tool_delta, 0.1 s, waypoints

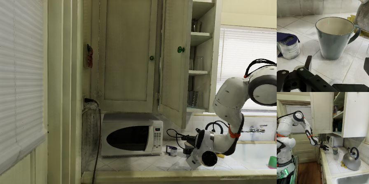R 400 454 986, 15 34 93, 99 1 -16, 88. Camera 545, 0 6 100, 100 -4 0

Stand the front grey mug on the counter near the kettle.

R503504498498500499500
